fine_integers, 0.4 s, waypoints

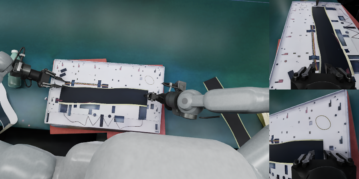R 313 -48 94, 20 50 -84, 3 -86 -51, 28. L 334 373 95, -6 -73 -68, -100 8 0, 28. Camera 115 -2 1073, 22 2 -97, 9 -100 0
31291,-4764,9430,-25962,359,-2766,2828,33372,37311,9470,16576,-17942,7233,2759

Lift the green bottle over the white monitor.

31095,-5486,12478,-25958,362,-2757,2850,33485,39636,13159,17092,-17548,7340,2862
